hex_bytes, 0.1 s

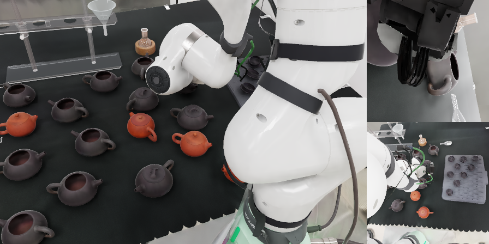R 25 646 895, 1 60 80, -100 -1 2, 67, tips -11 -85 261, -13 10 267, -38 -48 187, -55 -49 184, -73 -50 175. Camera 724, 2 70 71, 100 -4 0

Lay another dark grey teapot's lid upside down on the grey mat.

81B8008228008008003B1800800800800800800800800800800800800800800800
